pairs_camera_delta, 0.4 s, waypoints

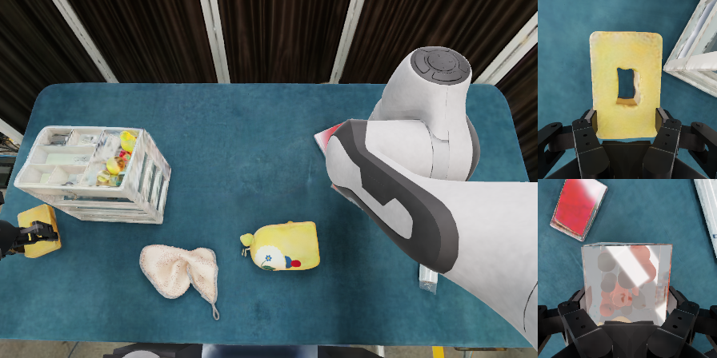R 205 -23 708, 1 35 94, 79 57 -22, 78. L -522 144 765, 8 25 96, 91 -40 3, 58. Camera 841, -1 -35 -94

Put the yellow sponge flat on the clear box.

R: position x=-152 y=-29 z=+30 rotation rx=-0.2 ry=+4.7 rz=+12.5 grip=-40 | L: position x=+0 y=-1 z=+0 rotation rx=+0.1 ry=+0.1 rz=+0.0 grip=-39
